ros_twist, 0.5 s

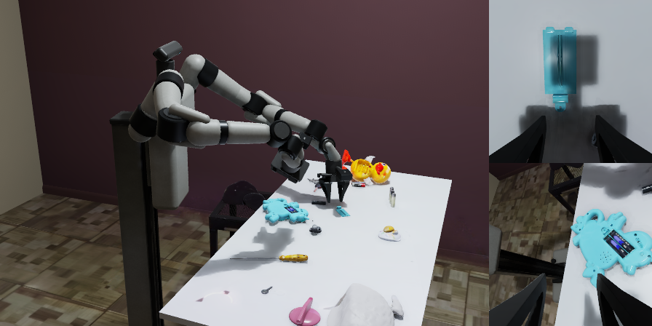R 440 -139 185, -30 72 -63, 88 -3 -47, 43. L 603 44 30, 9 -28 -96, -91 -40 3, 42. Base. Camera 594 -1749 807, -16 93 -34, 99 17 0

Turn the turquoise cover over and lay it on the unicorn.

right_twist: {linear: {x: 0.002, y: -0.005, z: 0.005}, angular: {x: 0.01, y: 0.01, z: -0.02}}
right_gripper: {position: 0.044}
left_twist: {linear: {x: 0.007, y: -0.009, z: 0.007}, angular: {x: -0.03, y: 0.01, z: -0.01}}
left_gripper: {position: 0.044}
cmd_vel: {linear: {x: 0.000, y: 0.000}, angular: {z: 0.000}}
